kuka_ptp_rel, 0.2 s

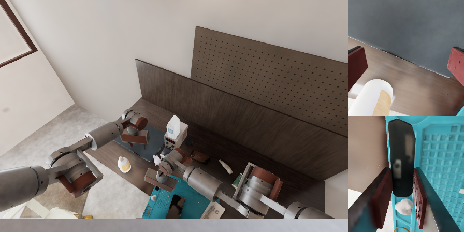R joints 133 -111 -151 -32 33 64 69, 354 76 38, 7 16 -98, -35 -92 -18, 19. L joints -125 -102 131 -36 -15 70 -29, 575 209 84, 1 0 -100, -12 -99 0, 78. Torso joints 364. Base. Camera 62 -1 981, 64 -1 -76, 0 -100 1

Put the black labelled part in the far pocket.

R: PTP_REL {A1 0.01, A2 -0.26, A3 -0.03, A4 0.80, A5 -0.01, A6 -0.54, A7 0.00}
R: GRIP(7.5)
L: GRIP(77.6)
